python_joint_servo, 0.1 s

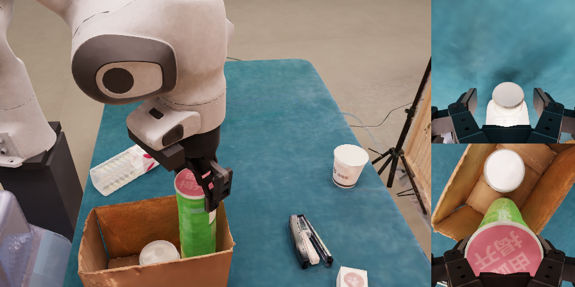R joints -7 -5 23 -141 6 136 106, 448 -116 197, -1 3 -100, -65 76 3, 63. L joints 8 22 -1 -136 -24 126 -62, 372 227 31, -43 -39 -82, 68 -74 -1, 62. Camera 466 -561 660, 2 77 -63, 100 -4 -1
right.servo_j([-0.120, -0.092, 0.397, -2.465, 0.097, 2.373, 1.855])
right.gripper.move(0.063)
left.servo_j([0.135, 0.387, -0.023, -2.371, -0.413, 2.193, -1.078])
left.gripper.move(0.062)

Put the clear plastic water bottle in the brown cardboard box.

right.servo_j([-0.122, -0.086, 0.403, -2.492, 0.058, 2.412, 1.877])
right.gripper.move(0.023)
left.servo_j([0.132, 0.400, -0.023, -2.366, -0.423, 2.204, -1.069])
left.gripper.move(0.058)
